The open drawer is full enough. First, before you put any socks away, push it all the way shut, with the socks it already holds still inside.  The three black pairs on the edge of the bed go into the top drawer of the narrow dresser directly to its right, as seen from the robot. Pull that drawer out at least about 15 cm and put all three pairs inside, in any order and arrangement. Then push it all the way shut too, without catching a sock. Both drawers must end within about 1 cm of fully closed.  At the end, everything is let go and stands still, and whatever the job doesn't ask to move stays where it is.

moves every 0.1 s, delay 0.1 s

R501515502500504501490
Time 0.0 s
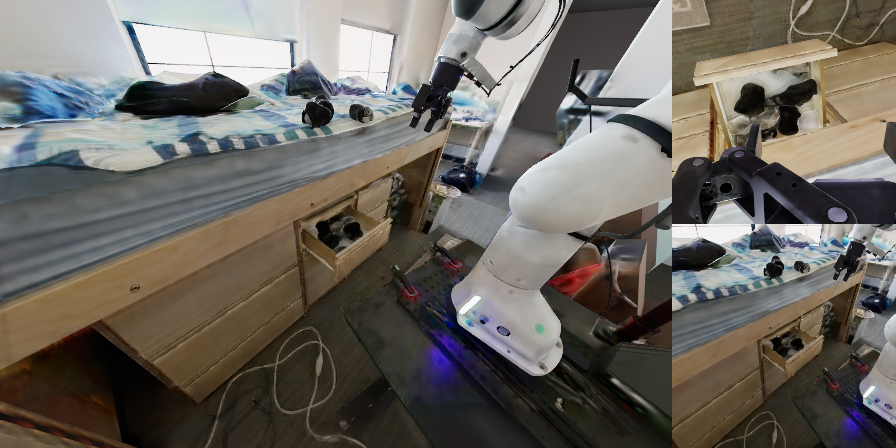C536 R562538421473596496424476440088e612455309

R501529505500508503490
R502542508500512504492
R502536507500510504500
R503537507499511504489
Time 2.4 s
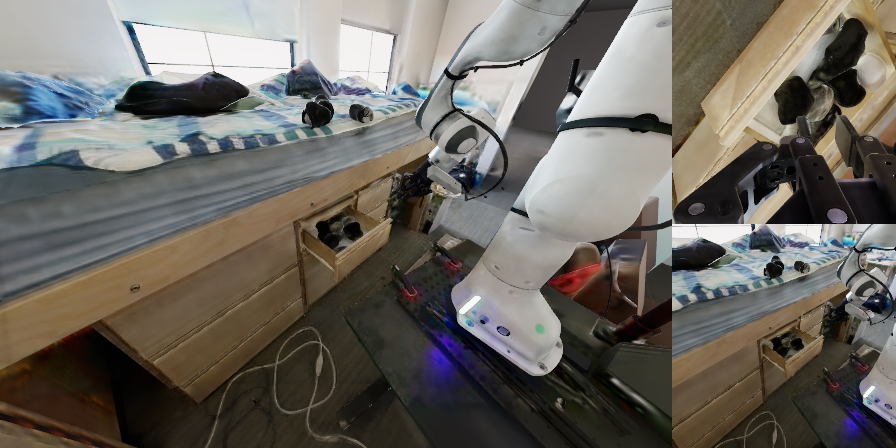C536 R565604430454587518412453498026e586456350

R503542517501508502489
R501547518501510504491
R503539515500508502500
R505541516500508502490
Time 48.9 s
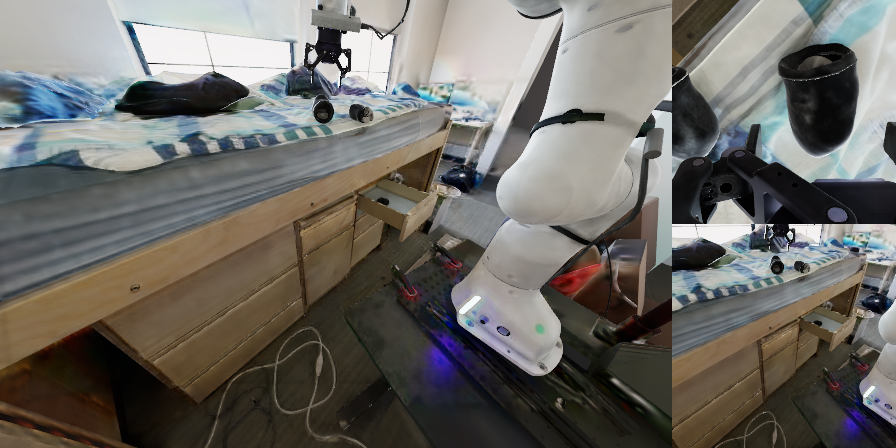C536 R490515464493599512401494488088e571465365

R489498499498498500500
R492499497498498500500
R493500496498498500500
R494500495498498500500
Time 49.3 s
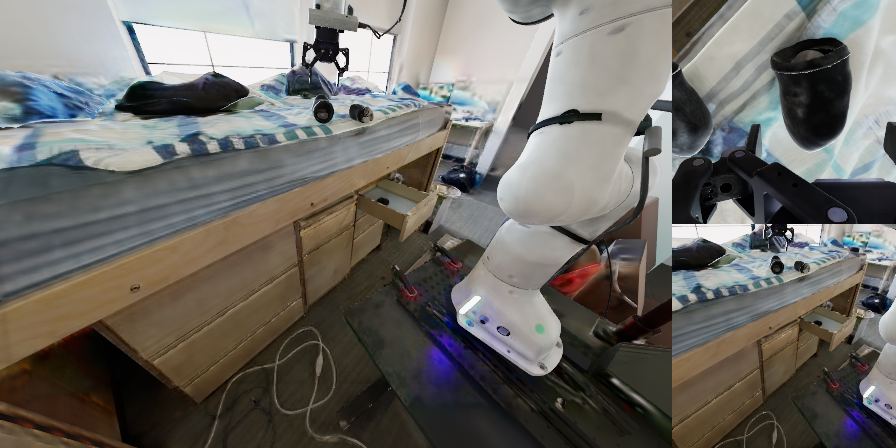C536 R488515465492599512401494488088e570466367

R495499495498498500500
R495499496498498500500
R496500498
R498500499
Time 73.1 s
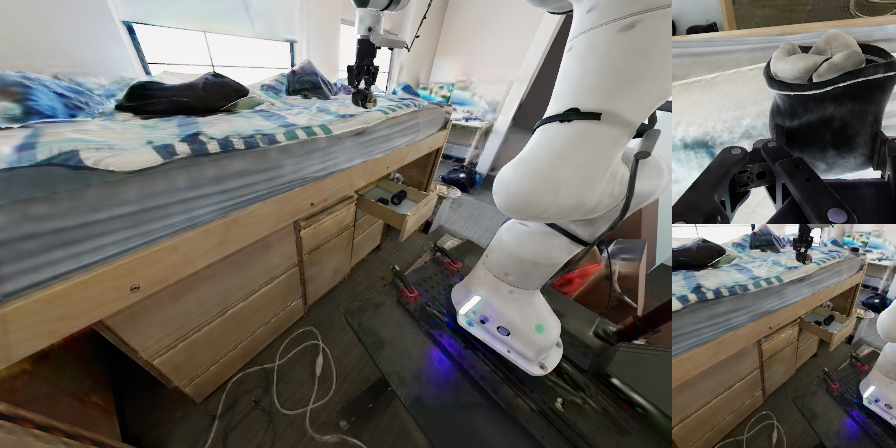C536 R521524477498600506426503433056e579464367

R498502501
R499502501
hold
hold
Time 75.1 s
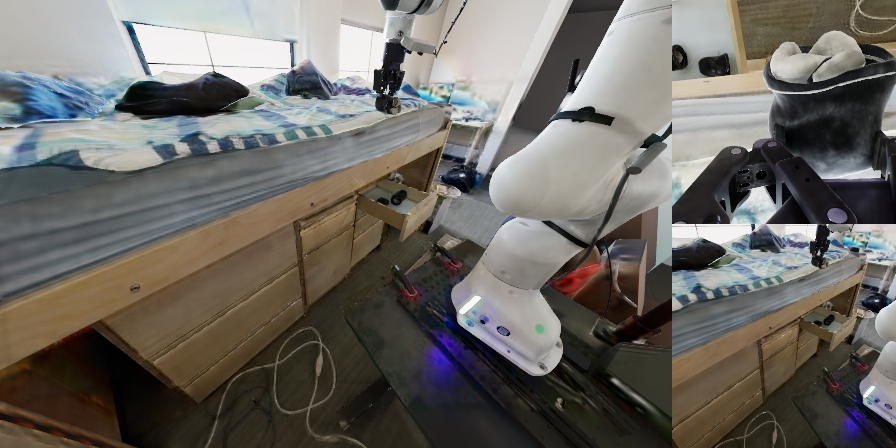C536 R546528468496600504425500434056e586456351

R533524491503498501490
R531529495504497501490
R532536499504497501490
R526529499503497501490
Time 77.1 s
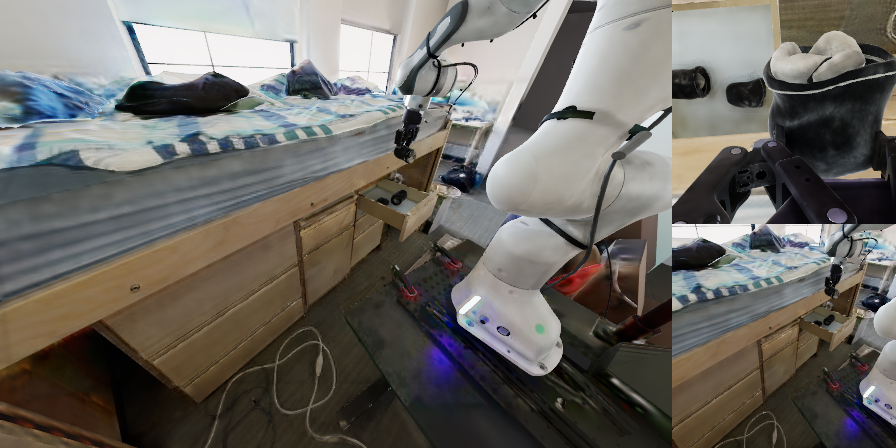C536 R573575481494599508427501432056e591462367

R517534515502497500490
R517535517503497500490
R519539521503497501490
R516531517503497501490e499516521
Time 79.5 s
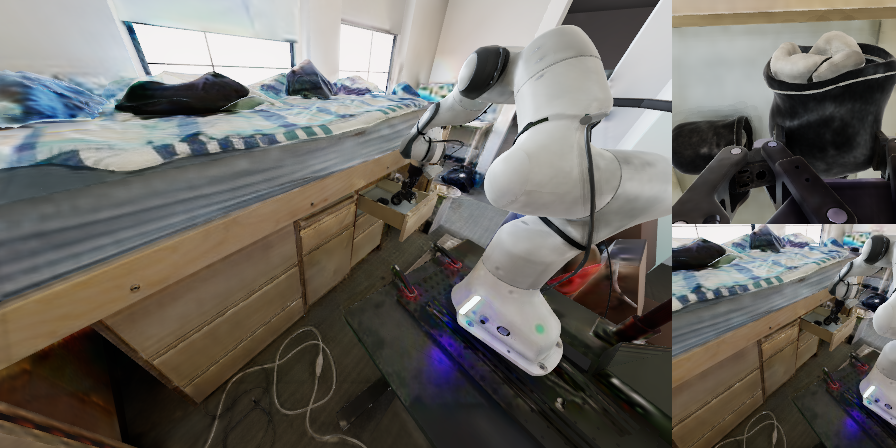C536 R597637502491599509429500429056e600503401

R501539514504498500490
R500539513503498500490
R498538512503498500490
R498535512503497500490
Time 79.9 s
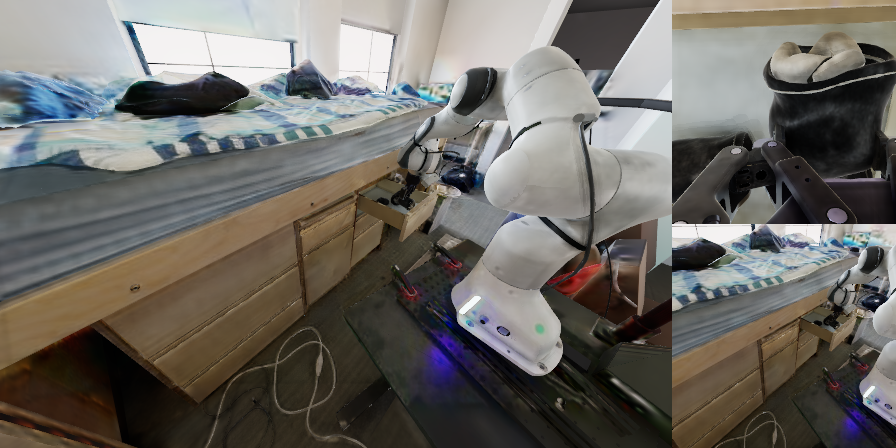C536 R597648504491599510429500430056e600512404

R498525511503497500490
R499521511503497500490
R499517510503497500490
R499515509503497499490
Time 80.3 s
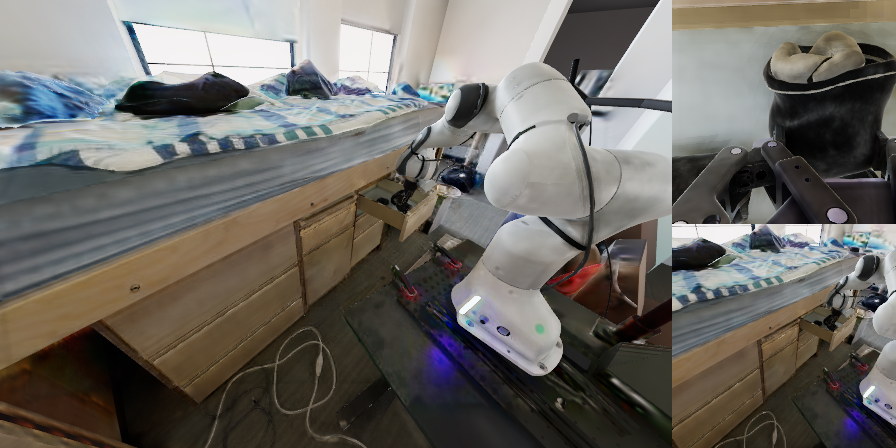C536 R597655505490599510429500430056e600519406

R499514508503497499490
R499513507503497499490
R499512507503497499490
R499511507503498499490
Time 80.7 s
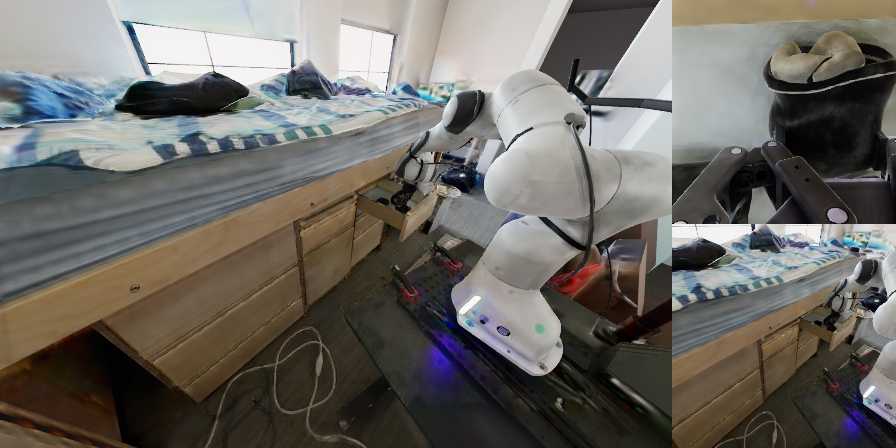C536 R596659506490599510429500430056e600523407

R500511507503498499490
R500510506503498499490
R500508505503498499532
R500505505503497499532
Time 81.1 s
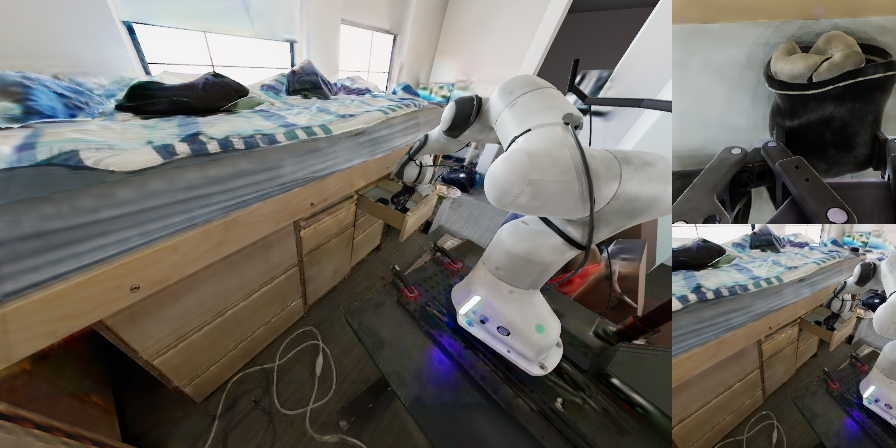C536 R596661506490599510429500430056e600526407

R500503505503497499532
R500501505503497499525
R500501504503497499515
R500502503502497499506
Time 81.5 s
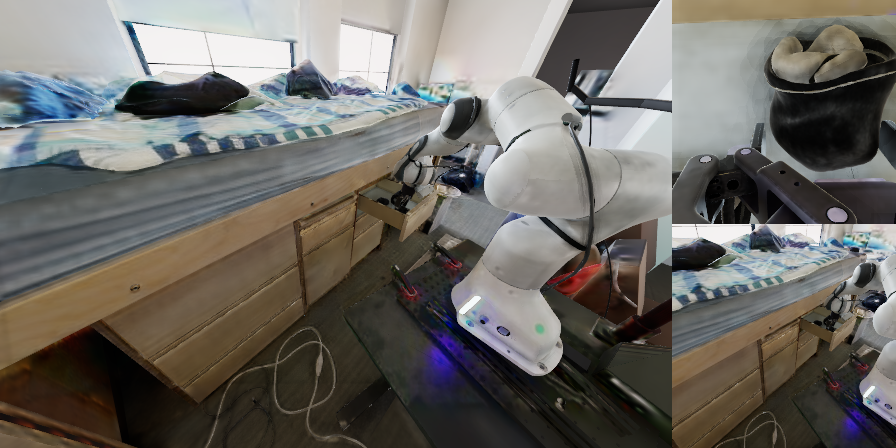C536 R596662507490599511429501429088e600526407

R500502502
R500502501
hold
hold
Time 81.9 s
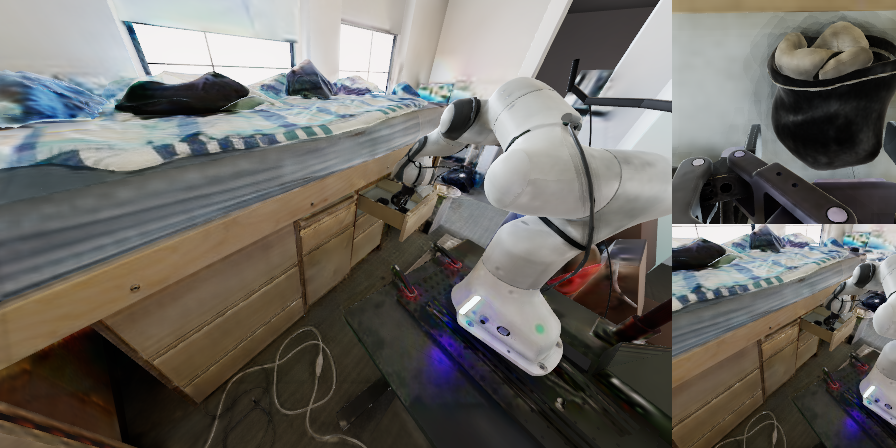C536 R596662507490599512431502428088e600526407

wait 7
R502477496499501502500
R505453493498502503500
R507430489496503505500
R507414480494503507500
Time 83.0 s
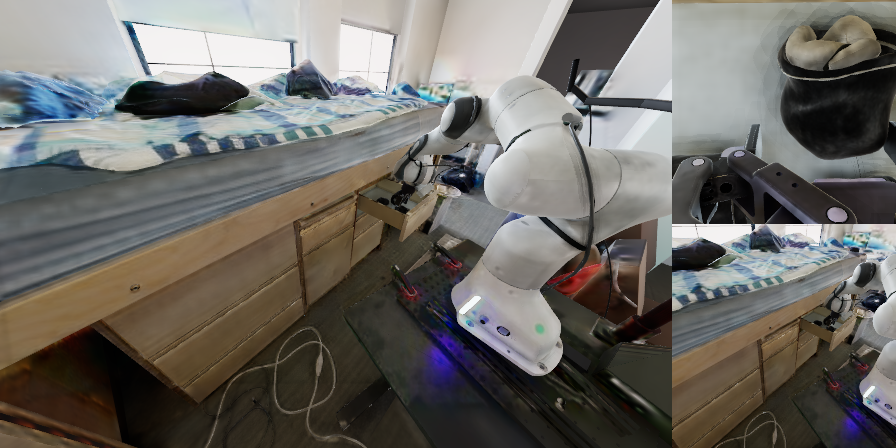C536 R598656510490599513430503428088e601522406

R504431476494503507483
R506440457491504510483
R508450440489505514485
R510467431488505515469
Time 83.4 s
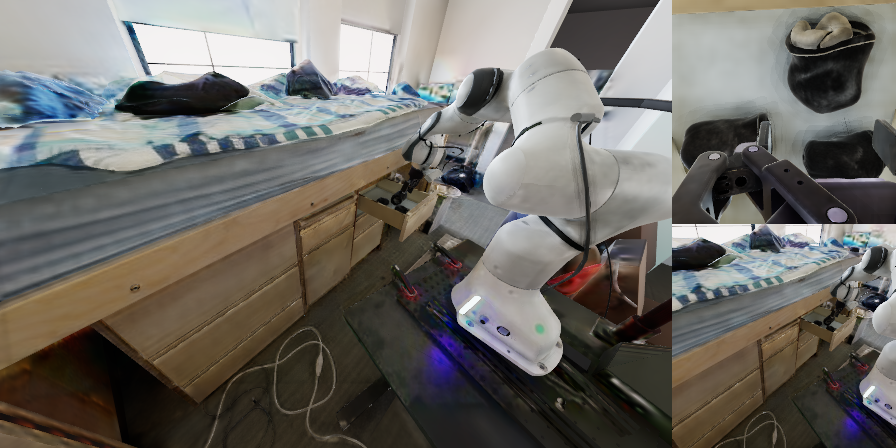C536 R601638506483598509428494431070e606508402

R512476429489505515474
R510484430490504514476
R503488443492503512487
R501490445492503512471
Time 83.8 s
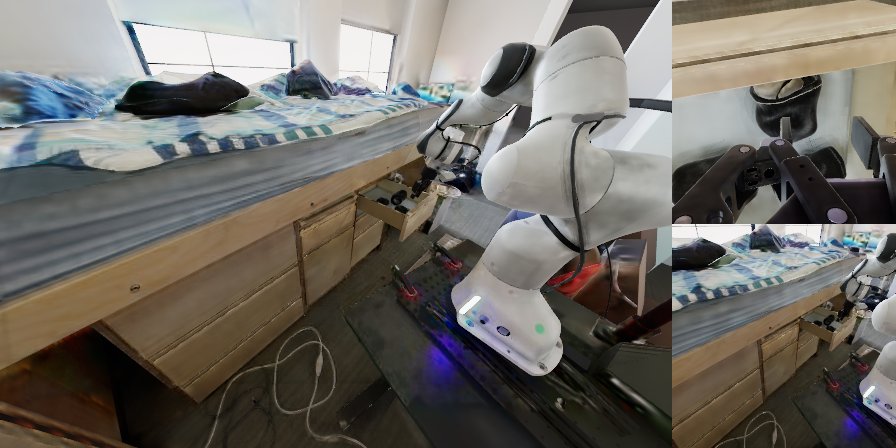C536 R607635491472596501426479436044e614499397

R501490445492503512474
R503489442492504513477
R502488451493503511487
R502495453493506513479
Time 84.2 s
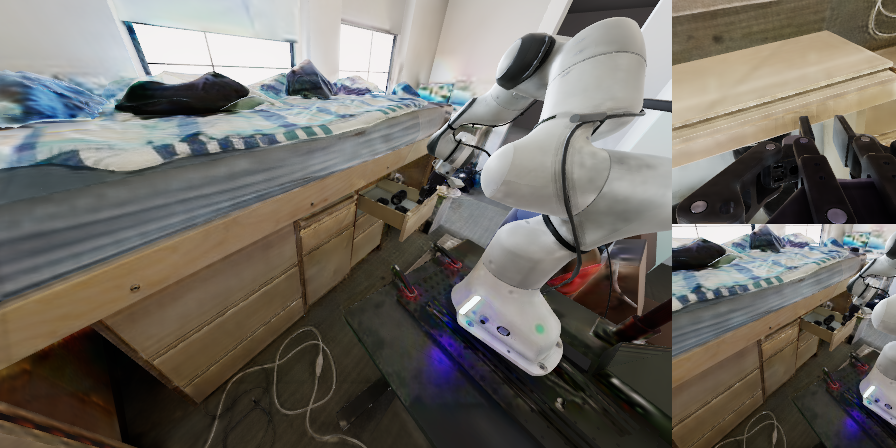C536 R610636478462593496426467441018e620496394

R501503454493508515481
R499506458494508515484
R497518468495510516495
R494529480496512516500
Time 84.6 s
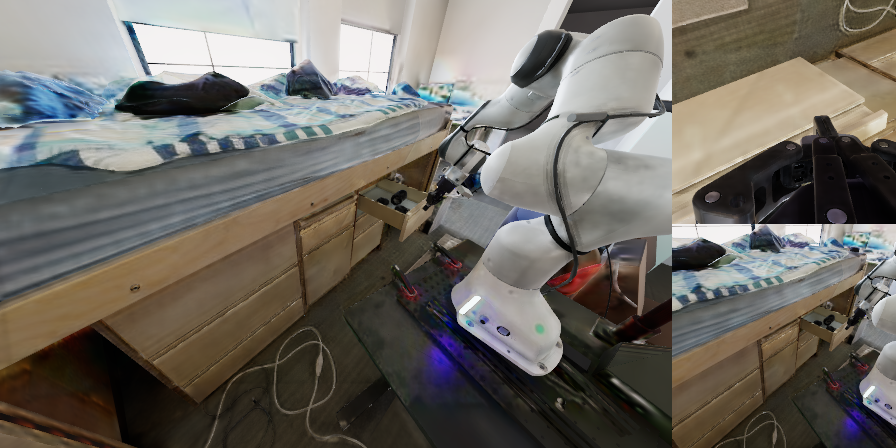C536 R613639468451587494426455449000e627498391

R490533488497512516500
R485536499497514517500
R482537510498516518500
R477526520498517517500
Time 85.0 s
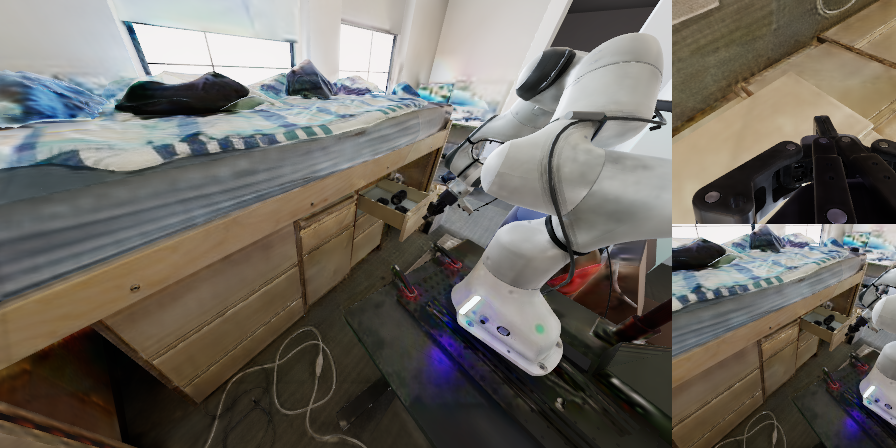C536 R611650464440580498427444461000e633506392

R473516526498517515500
R470505530498516514500
R469497532497516513500
R466493535497516512500e496517507
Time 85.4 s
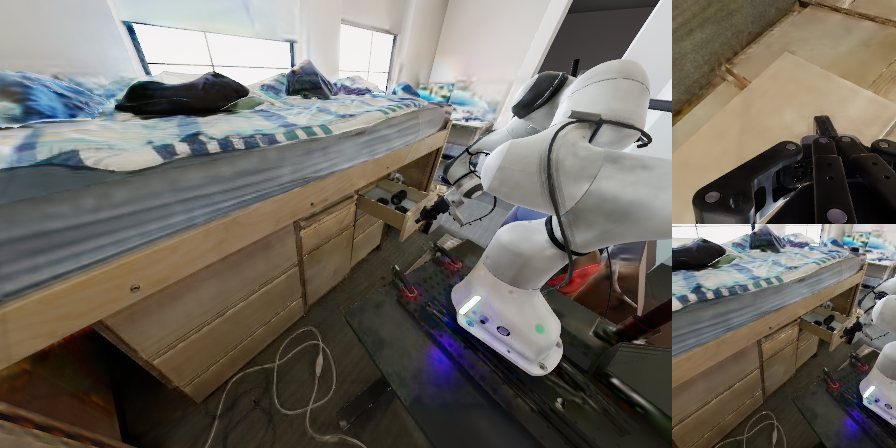C536 R604656471431572506430434473000e636516393

R463492538498516513500e494518507
R458492542498516514500
R463493537499512511500
R462493539498512511500
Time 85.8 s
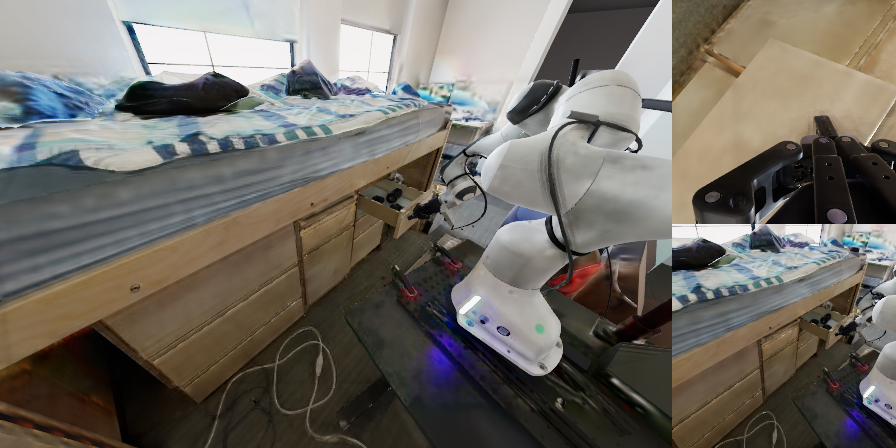C536 R596656479425565514434427482000e636521395

R461494540498513511500
R459494543498515512500
R465494537499513511500
R464493539499513511500
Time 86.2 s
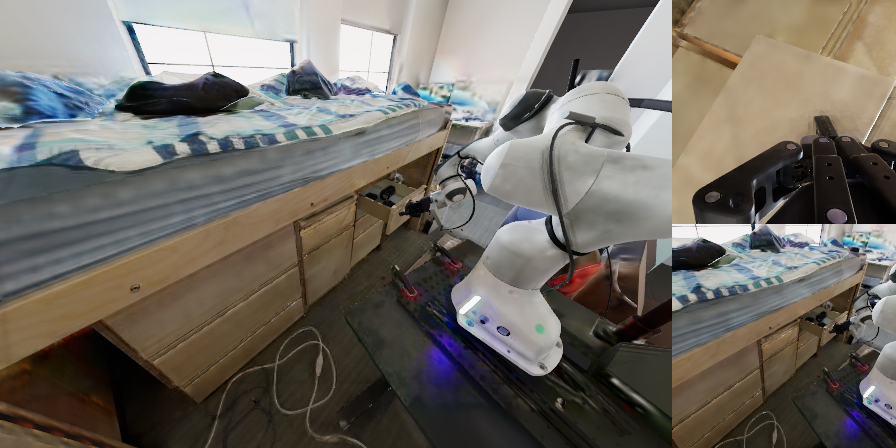C536 R587656487421558521439421490000e634527397

R463493540498514511500
R461493543498515512500
R467493538498513510500
R465494539499513511500
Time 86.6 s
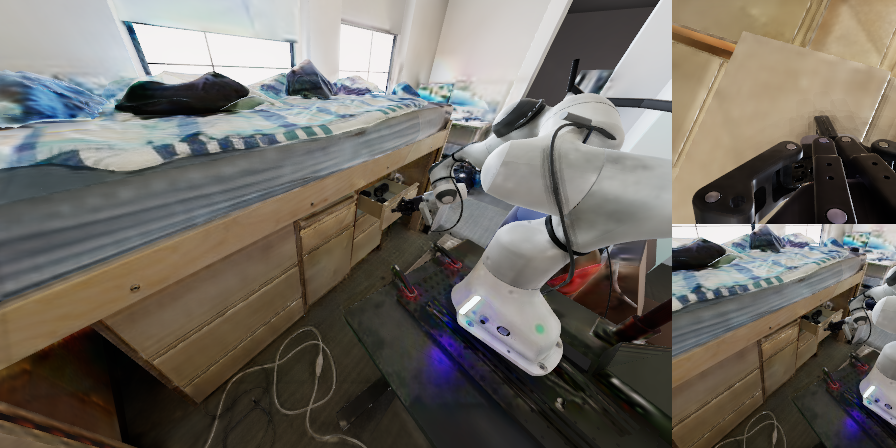C536 R578655495419551529446416497000e632533398

R464493541498514511500
R461493544498515512500
R467494538498513510500
R466494539499513511500
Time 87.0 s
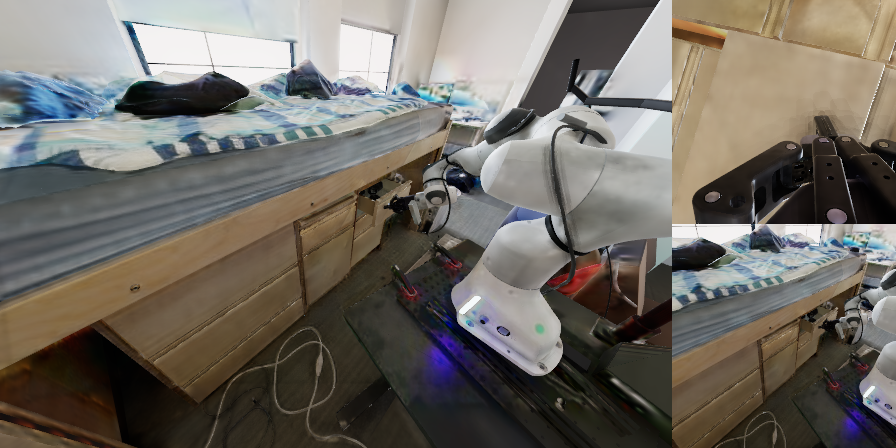C536 R569655504419544538453412503000e628540400

R466494540498513511500
R466494540498513511500e468523509
R469494538498512510500e466521509
R471494534499509507500
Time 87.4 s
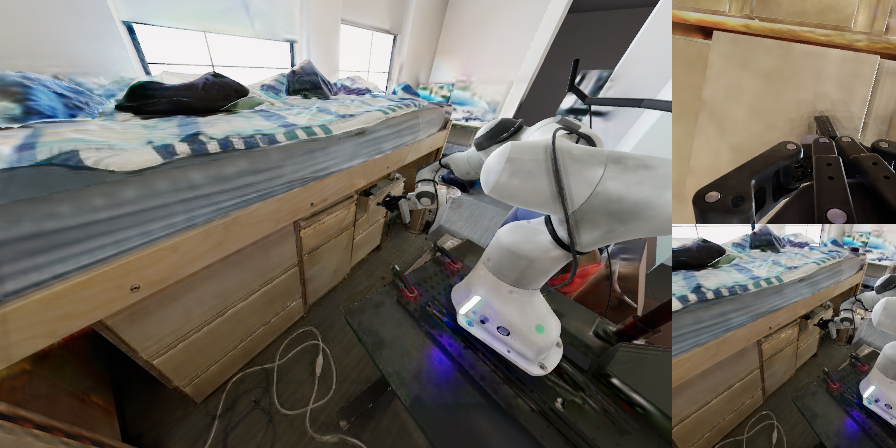C536 R561655512419538546462408509000e622546401

R475494529500505505500
R480494525500504504500
R486494519499503503500
R488494517499503503500e478504505
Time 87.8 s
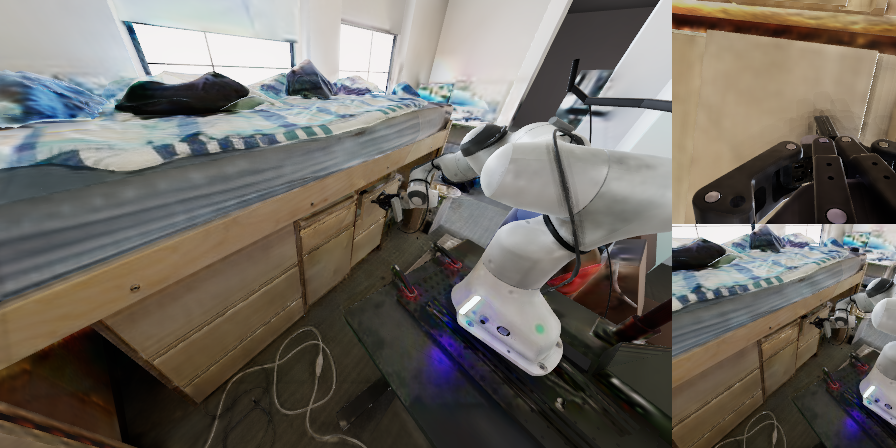C536 R555655518420536548464407509000e616550403

R488494515499502503500e479503505
R487493514499501503500
R485492513
R484492513499501503500
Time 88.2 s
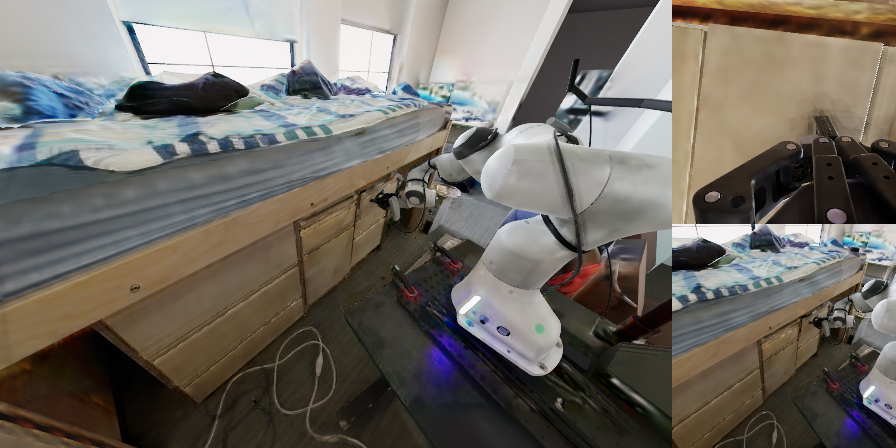C536 R554656521421536549464407510000e612552403

R485492512499501503500
R487492510499501504500
R490492508499501504500
R491492506499501503500
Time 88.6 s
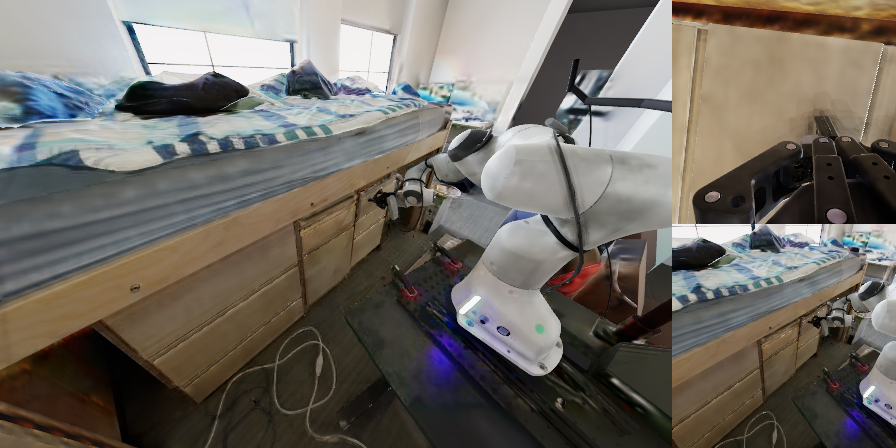C536 R552656522421536549464407510000e609553404

R492492505499501503500
R492492505499501503500
R493492504499500503500
R494493503
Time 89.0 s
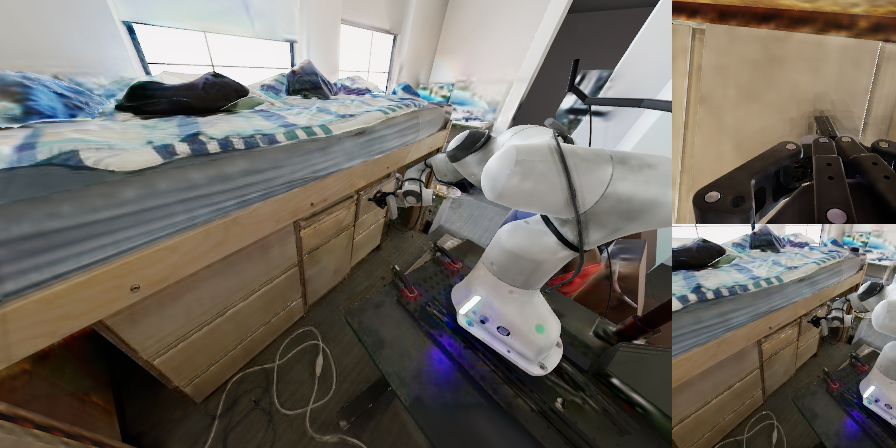C536 R552655523421536550465407511000e608553404

R495495502
R496496501
R498498500
hold
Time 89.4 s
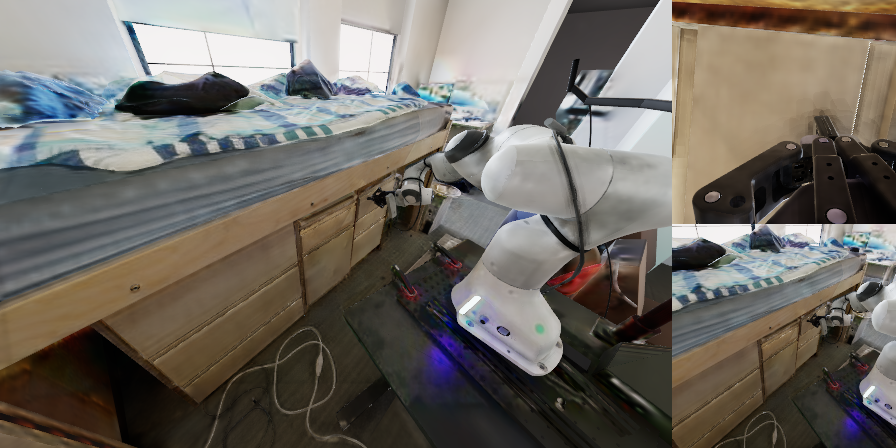C536 R550654524420534550467406511000e608553404

hold
R498500501
R496500503
R495501504
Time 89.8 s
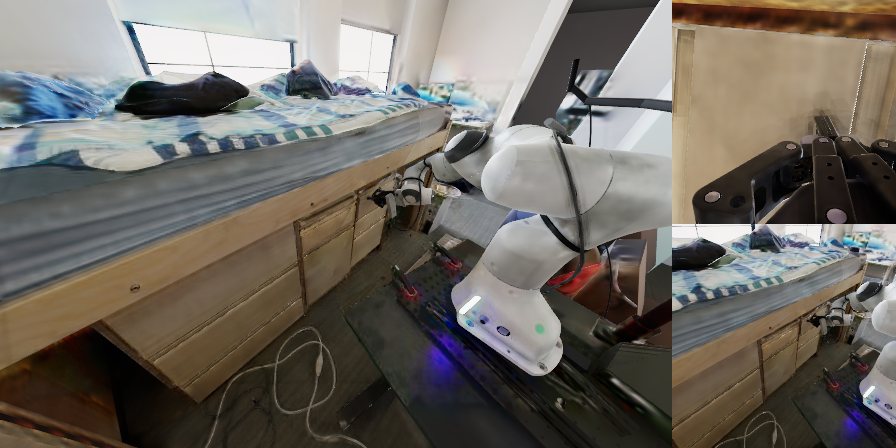C536 R550653524420534549467406511000e607553404

R493501505
R492501506
R493502506
R494502506
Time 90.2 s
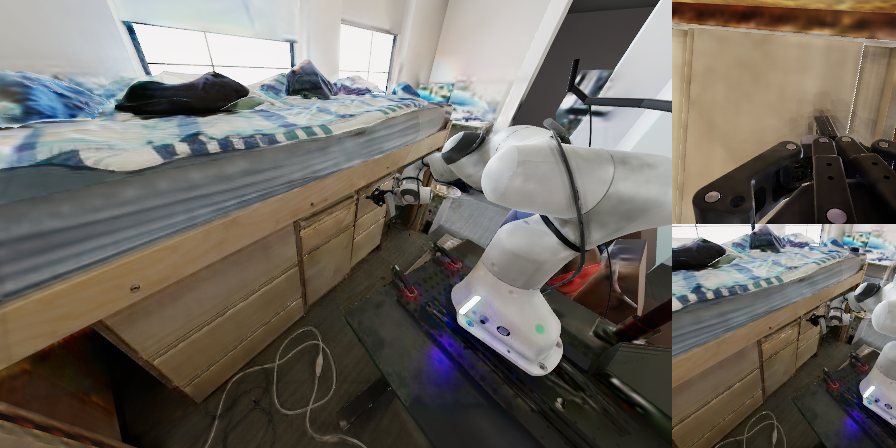C536 R548653525420534549467406511000e605554404

R494503506e483509499
R495503506e484508499
R493503508
R490502509
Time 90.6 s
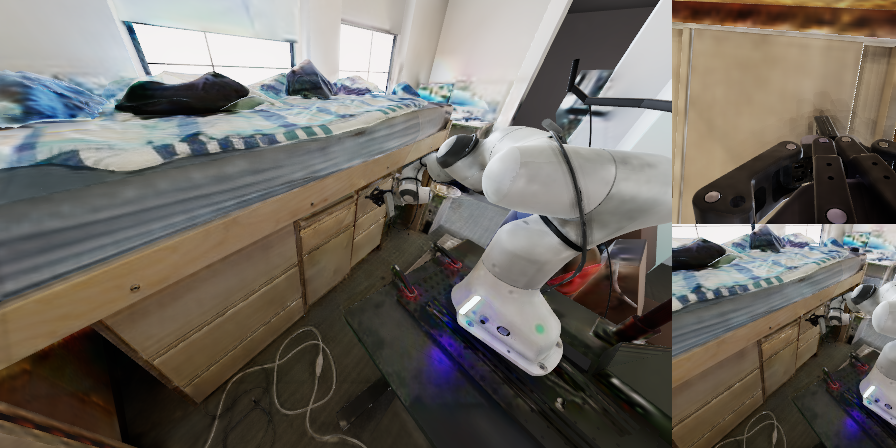C536 R548653526419534549467406511000e603556404

R500500500500500500500
hold
hold
hold
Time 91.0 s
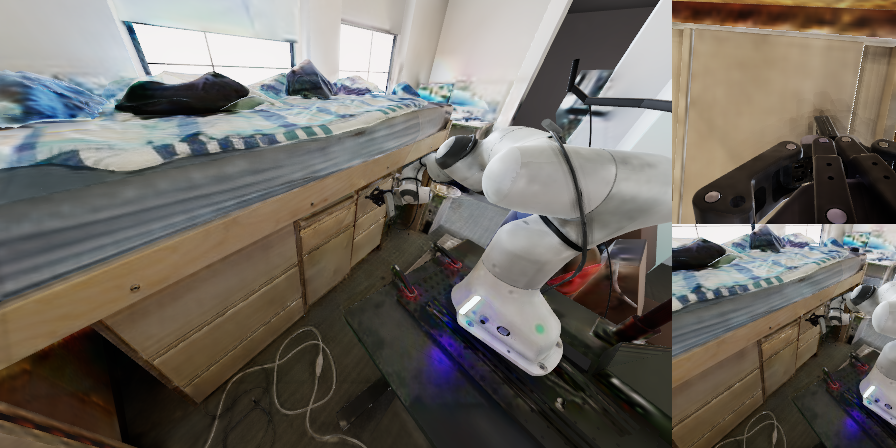C536 R548653526419534548467406511000e603556404

R510496490500500500538
R521493480500500500538
R529490472500500500536
R528489472500500499525
